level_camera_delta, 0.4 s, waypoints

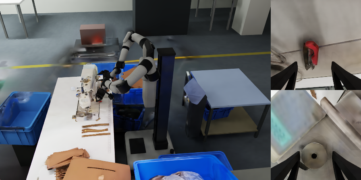R -329 1115 1831, -91 33 24, 8 74 -67, 50. L -322 1217 1641, -44 89 7, -18 -1 -98, 52. Base. Camera 1245, 0 56 83, 100 0 0

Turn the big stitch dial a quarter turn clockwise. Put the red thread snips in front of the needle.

R499498502500500501481 L493514504499501501501 B500500500
